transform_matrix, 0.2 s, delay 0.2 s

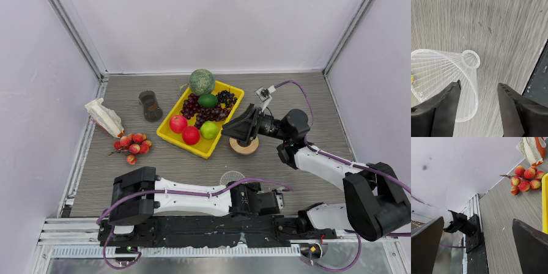R 258 -35 265, 24 96 12, 70 -9 -71, 80. L 96 -81 72, 42 -26 -87, -91 -15 -39, 41. Camera -113 15 853, 50 2 -87, 0 -100 -3
right matrix: 0.674 0.698 0.241 0.258 -0.253 -0.089 0.963 -0.035 0.694 -0.710 0.117 0.265; gripper: 0.080
left matrix: 0.027 -0.908 0.418 0.096 -0.953 -0.150 -0.264 -0.081 0.302 -0.391 -0.869 0.072; gripper: 0.041

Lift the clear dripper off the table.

right matrix: 0.674 0.697 0.244 0.258 -0.253 -0.092 0.963 -0.036 0.694 -0.711 0.115 0.264
left matrix: 0.034 -0.912 0.408 0.098 -0.956 -0.148 -0.252 -0.078 0.291 -0.382 -0.877 0.068; gripper: 0.000
